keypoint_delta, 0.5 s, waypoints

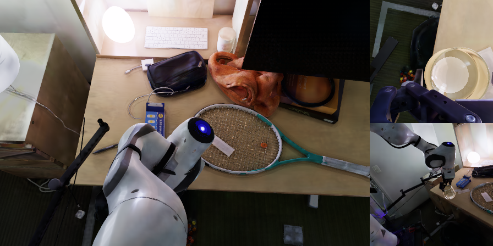R -103 864 206, -41 91 -6, -16 -1 99, 88. Camera 967, 0 92 40, 100 0 0

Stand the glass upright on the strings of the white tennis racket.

R491510501493498506502500498
